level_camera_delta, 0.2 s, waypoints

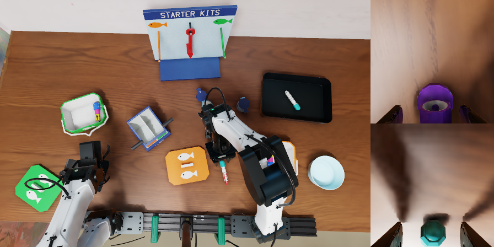R 133 856 71, 13 86 -49, 97 0 25, 39. L -329 842 27, -33 94 6, 22 1 98, 42. Camera 874, 0 97 25, 100 0 0

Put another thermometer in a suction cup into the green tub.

R500500500500500500461 L500500500500500500458
